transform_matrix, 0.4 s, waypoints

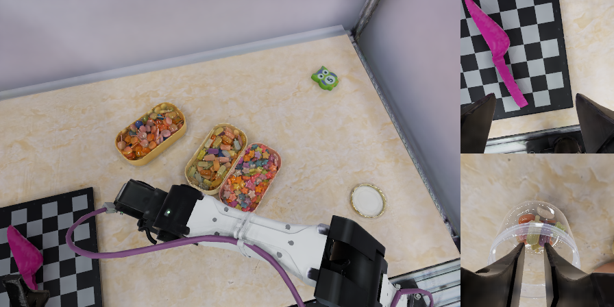R 274 83 49, 18 25 -95, 82 -58 0, 20. L 200 349 197, 62 -11 -78, -16 -99 1, 85. Camera 152 0 740, 36 -10 -93, -24 -97 1
right matrix: 0.549 0.816 0.179 0.274 0.776 -0.577 0.253 0.083 0.310 0.000 -0.951 0.049; gripper: 0.020
left matrix: 0.771 -0.162 0.615 0.200 -0.121 -0.987 -0.107 0.349 0.625 0.008 -0.781 0.197; gripper: 0.085

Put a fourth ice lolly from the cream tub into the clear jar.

right matrix: 0.547 0.817 0.181 0.274 0.776 -0.576 0.256 0.083 0.314 0.000 -0.950 0.104
left matrix: 0.772 -0.161 0.615 0.200 -0.119 -0.987 -0.109 0.349 0.624 0.010 -0.781 0.196; gripper: 0.086
